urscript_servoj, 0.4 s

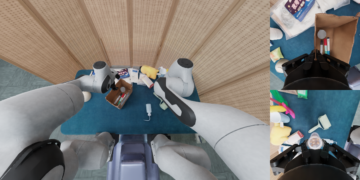R joints 3 -18 2 -148 1 130 40, 415 -216 240, 0 1 -100, -99 -14 0, 53. L joints -4 -5 -3 -147 -2 141 -21, 435 196 163, -2 -1 -100, -49 -87 2, 4. Camera 154 -3 865, 37 1 -93, 4 -100 1
servoj([0.0439, -0.3211, 0.0310, -2.5831, 0.0215, 2.2632, 0.7022]) # right
rq_move(96) # right
servoj([-0.0755, -0.0932, -0.0442, -2.5658, -0.0286, 2.4552, -0.3732]) # left
rq_move(243) # left

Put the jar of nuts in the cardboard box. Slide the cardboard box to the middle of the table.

servoj([0.0961, -0.4895, 0.1042, -2.6368, 0.0571, 2.1511, 0.8122]) # right
rq_move(215) # right
servoj([-0.0959, -0.2285, -0.1545, -2.6907, -0.0556, 2.4623, -0.8822]) # left
rq_move(255) # left
